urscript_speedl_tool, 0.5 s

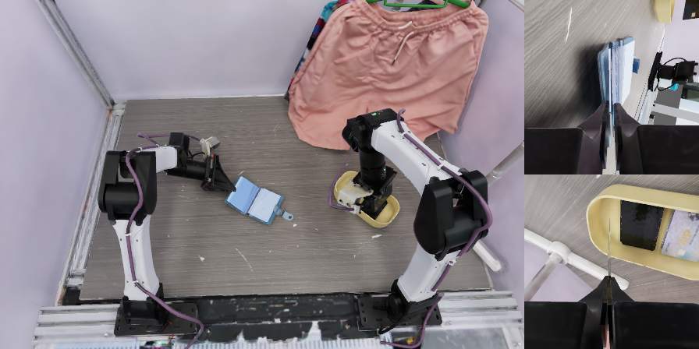R 308 775 389, 26 93 -26, -68 36 63, 0. L -105 870 452, 93 38 2, 38 -92 -14, 5. Camera 904, -1 87 49, 100 1 0

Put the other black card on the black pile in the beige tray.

speedl(in_tool([-0.003, 0.034, 0.057, 0.26, -0.02, -0.04]), a=5) # right
rq_move(255) # right
speedl(in_tool([0.000, 0.000, 0.000, 0.00, 0.00, 0.00]), a=5) # left
rq_move(255) # left
